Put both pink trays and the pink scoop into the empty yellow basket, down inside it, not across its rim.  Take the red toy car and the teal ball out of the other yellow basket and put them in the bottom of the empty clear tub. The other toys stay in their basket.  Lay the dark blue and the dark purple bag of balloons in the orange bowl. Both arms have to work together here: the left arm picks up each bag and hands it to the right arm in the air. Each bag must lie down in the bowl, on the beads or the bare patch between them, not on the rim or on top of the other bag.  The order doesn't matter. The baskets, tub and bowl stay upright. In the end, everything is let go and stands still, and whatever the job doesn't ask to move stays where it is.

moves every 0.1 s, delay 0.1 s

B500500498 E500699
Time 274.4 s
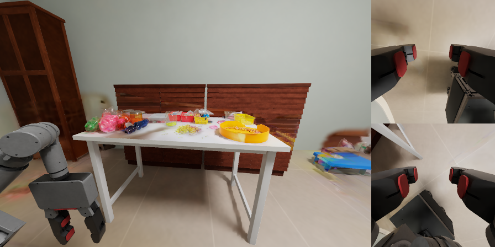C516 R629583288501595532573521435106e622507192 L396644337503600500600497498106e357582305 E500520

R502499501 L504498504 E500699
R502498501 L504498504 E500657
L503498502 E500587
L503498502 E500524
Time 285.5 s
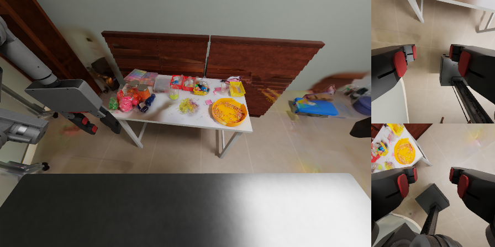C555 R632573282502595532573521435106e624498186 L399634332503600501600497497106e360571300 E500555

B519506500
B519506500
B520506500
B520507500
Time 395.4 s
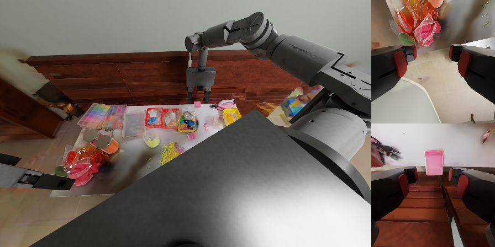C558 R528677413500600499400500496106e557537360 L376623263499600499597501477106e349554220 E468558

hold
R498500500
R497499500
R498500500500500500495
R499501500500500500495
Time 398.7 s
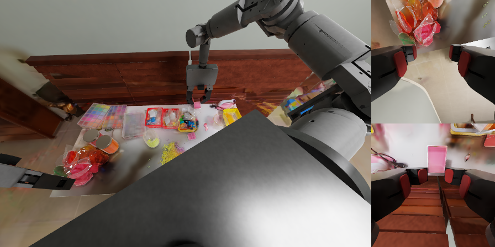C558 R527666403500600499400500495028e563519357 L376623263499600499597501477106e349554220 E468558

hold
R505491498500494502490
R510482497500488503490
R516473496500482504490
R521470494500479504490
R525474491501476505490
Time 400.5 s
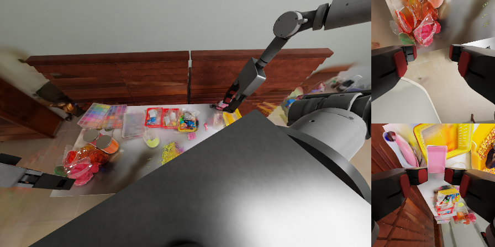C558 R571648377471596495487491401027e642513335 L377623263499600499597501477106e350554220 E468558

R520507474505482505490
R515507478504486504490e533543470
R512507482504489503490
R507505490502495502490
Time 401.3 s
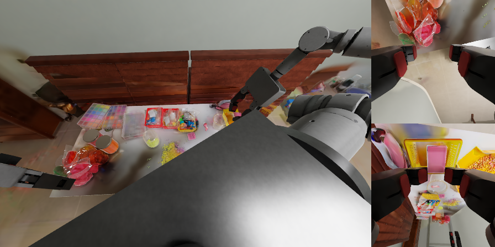C558 R580652364465594494514499401027e662534319 L377623263499600499597501477106e350554220 E468558

R499508501500500501490
R499516502500500503490
R499522502500500504490
R499524502500500504490
R499521501
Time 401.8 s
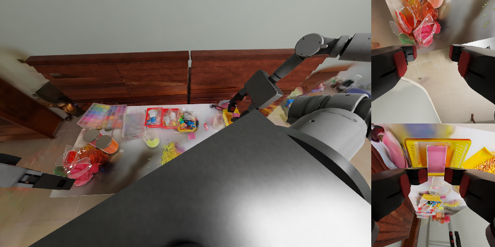C558 R579658367462592495515501401027e661535320 L377623263499600499597501477106e350554220 E468558

R500517500
R500515500
R500513501
R500508500
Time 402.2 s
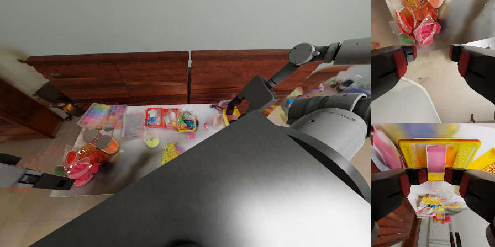C558 R579665367460591495514501401027e660533322 L377623263499600499597501477106e350554220 E468558

R500503499
hold
hold
R500500500499501500514
R501500500499501500506
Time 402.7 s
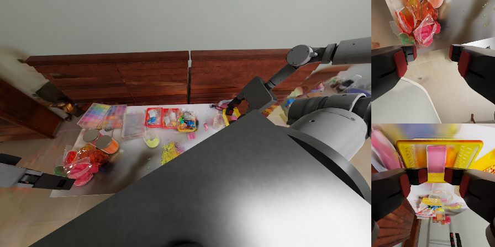C558 R579666367460591495514501401027e659532323 L377623263499600499597501477106e350554220 E468558

R501501500500500500527
R500501500500500500527
R500501500500500500528
R501501500500500500540
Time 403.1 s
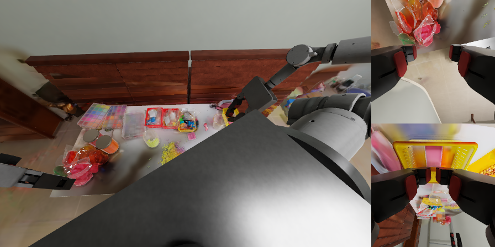C558 R579666367460591495514500401043e659532324 L377623263499600499597501477106e350554220 E468558

R500501500500500500507
R500501500500500500516
R501495500
R502489500500500500518
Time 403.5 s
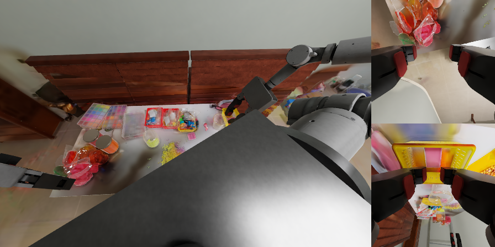C558 R579666366460592494514500401061e659532323 L377623263499600499597501477106e350554220 E468558

R504477501
R506467502500500500508
R502464502501500495532
R497464500501500490520
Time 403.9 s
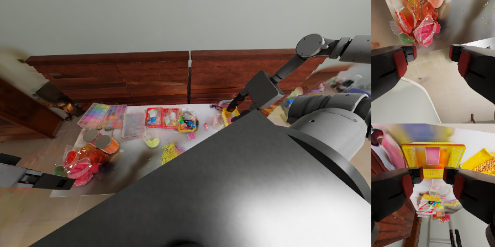C558 R581656366461592494514499401080e662535319 L377623263499600499597501477106e350554220 E468558

R490469499502500489523
R485475498502500489526
R470487493501499490500e455442531
R456497490501499491500
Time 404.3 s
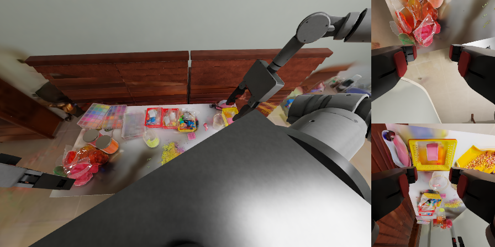C558 R576648365474597496513499401106e654527324 L375626263499600499597501477106e348557220 E468558

R447504484501499490500
R441506483501499489500
R442506483501499490500
R446506483501499490500e398473514
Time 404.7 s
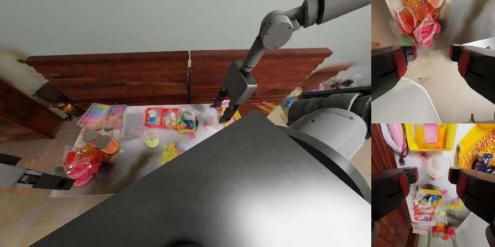C558 R555648361488599498513500401106e622503340 L374626263499600499597501477106e348557220 E468558

R459505487501499493500e421484504
R470504490500499495500
R485502496
R496501498
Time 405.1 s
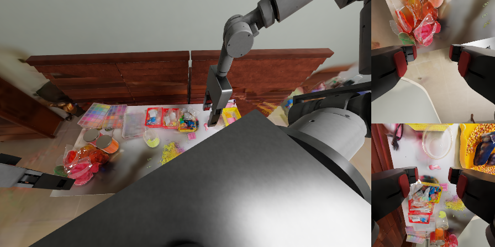C558 R538646356499600500514500401106e592492344 L376623263499600499597501477106e350554220 E468558

hold
hold
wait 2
R500509499501499500485
R501517498501497500485
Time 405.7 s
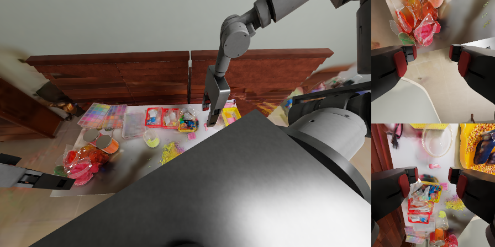C558 R538646356500600499514499401093e589492344 L376623263499600499597501477106e350554220 E468558

R501520498500496500485
R500521498500496500491
R501522497500496500477
R501522497500496500484
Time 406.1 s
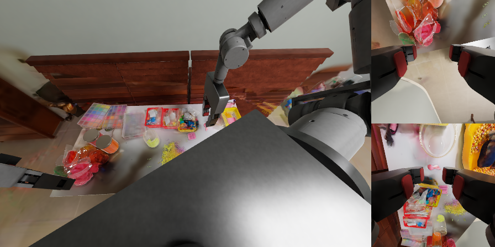C558 R538655355500600500519500402049e585494346 L376623263499600499597501477106e350554220 E468558

R500521498500497500500e479503499
R501521498500497500476e477503498
R501522498501497500481
R500524499501498500489
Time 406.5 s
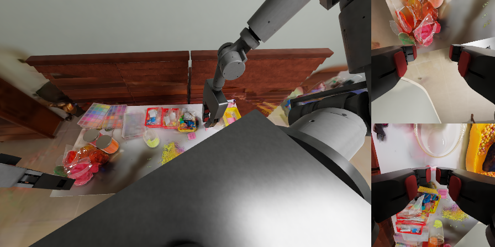C558 R538663354500600500523500403023e577496346 L376623263499600499597501477106e350554220 E468558

R500523499500499500493
R500522500500499500489
R500519500
R500516500
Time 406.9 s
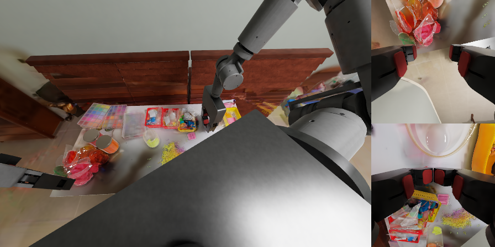C558 R539673354500600500525500403002e570500347 L376623263499600499597501477106e350554220 E468558

R500509500
R500503500
hold
hold
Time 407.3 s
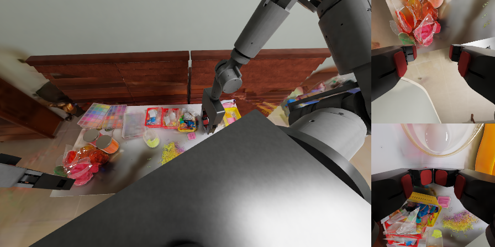C558 R539676354500600501525501403001e566502347 L376623263499600499597501477106e350554220 E468558

hold
R500501500
R500502500
R500503500
R500503500
R500503500
R500503499
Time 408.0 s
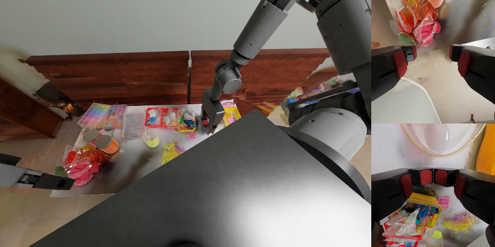C558 R539677354500600501525501403001e566502347 L376623263499600499597501477106e350554220 E468558

R500503499
R500503500
R500503500
R500503500
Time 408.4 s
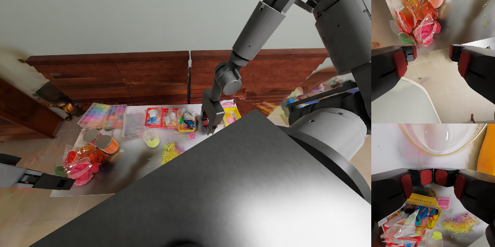C558 R539678353500600501525501403001e564503347 L376623263499600499597501477106e350554220 E468558

R500503500
R500500500
R500500500
R500500500
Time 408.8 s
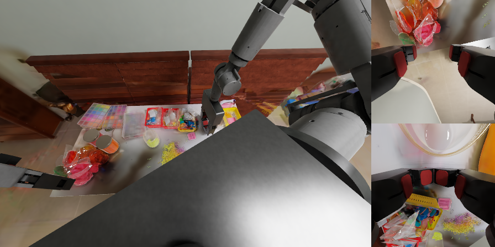C558 R539678354500600501525501403001e564503347 L376623263499600499597501477106e350554220 E468558

R500499500
R500498500
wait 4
R500501500
R500503500
R498503506500501500500
R497502513500502500500
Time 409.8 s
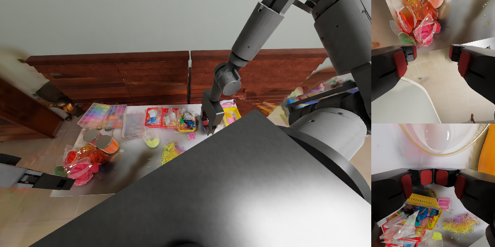C558 R538678354500600501526501403001e565504348 L376623263499600499597501477106e350554220 E468558

R496502519499503500500
R495502522499504499500
R496502523500505499500e509512511
R497502522500504500500
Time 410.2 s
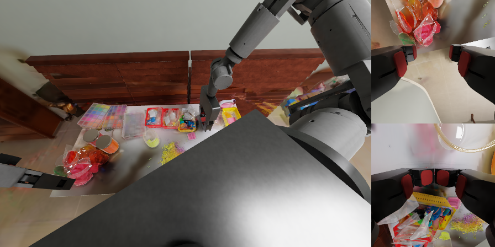C558 R535678362500600500521500402001e570508353 L376623263499600499597501477106e350554220 E468558

R496501523500504500500
R495501524500505500500
R495501523499504500500
R496502523499504500500
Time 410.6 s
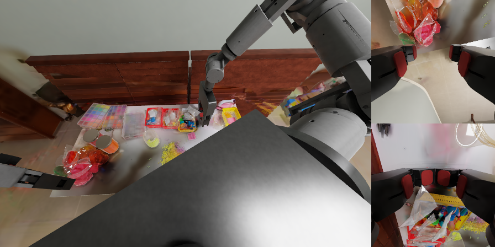C558 R533679372500600500516500401001e572513357 L376623263499600499597501477106e350554220 E468558

R497502523500504500500e498511505
R496502522500504500500e496510504
R495501523500503500500
R495502523500503500500
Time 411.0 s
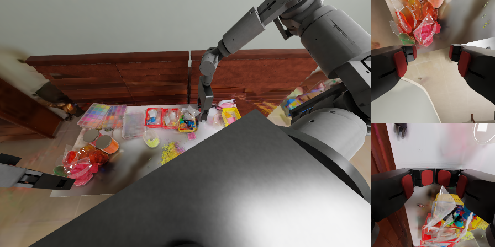C558 R532679382500600500510500401001e573517359 L376623263499600499597501477106e350554220 E468558

R497502523
R497502523500503500500
R496502521500503500500
R496502519500502500500
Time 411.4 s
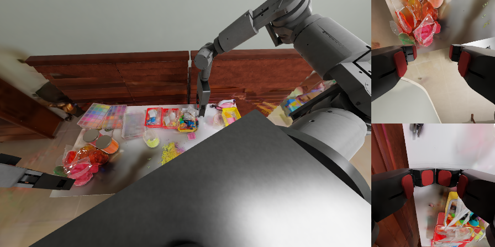C558 R528682392500600500506500400001e570526361 L374626263499600499597501477106e348557220 E468558

R500500500500500500500
R500500500
hold
R499501502
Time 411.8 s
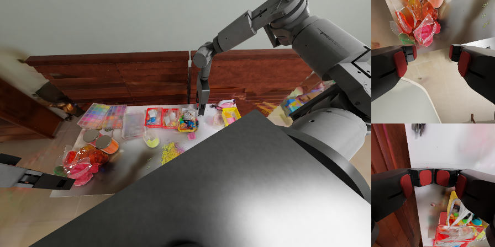C558 R527682393499600500506500400001e570527362 L374626263499600499597501477106e348557220 E468558

hold
hold
hold
R500491500
R500482501
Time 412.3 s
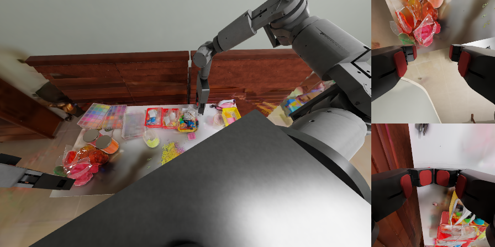C558 R527681394499600500506500400001e570526361 L374626263499600499597501477106e348557220 E468558

R501476504499512499500
R502473507499523499500
R502480506499530500500
R501489504500532500500
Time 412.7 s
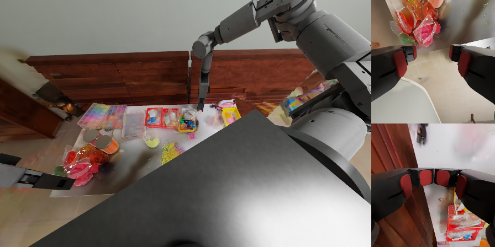C558 R528672396500600499483499401001e570522360 L374626263499600499597501477106e348557220 E468558

R501496503500534499500
R500499502500534500500
R500500501500534500500
R500500502500534500500e486497493
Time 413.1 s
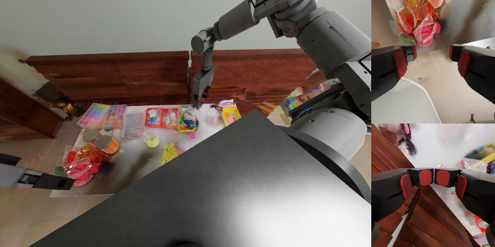C558 R529671396501600499438499422001e568520358 L374626263499600499597501477106e348557220 E468558

R500500502500534500500e485497493
R499501501500534500500
R500502501500534500500
R500503502500534500500
